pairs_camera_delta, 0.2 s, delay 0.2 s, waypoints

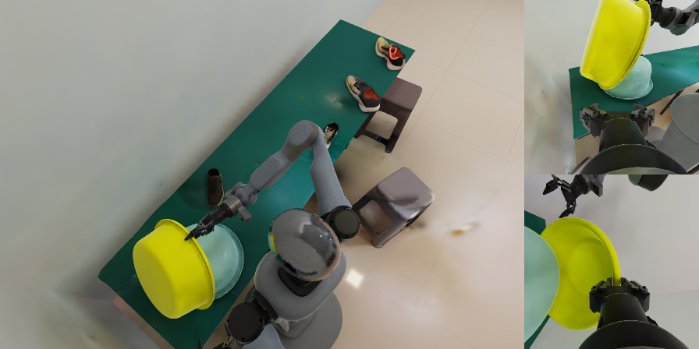R -273 240 1036, -70 52 -49, 13 -58 -81, 24. L -195 612 1106, -38 -34 86, 88 -41 23, 103. Camera 1388, 0 -48 -88

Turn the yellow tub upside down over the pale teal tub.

R: position x=+52 y=-14 z=+80 rotation rx=+6.0 ry=+6.0 rz=-2.8 grip=-24 | L: position x=+0 y=+1 z=+0 rotation rx=-0.2 ry=-0.1 rz=-0.2
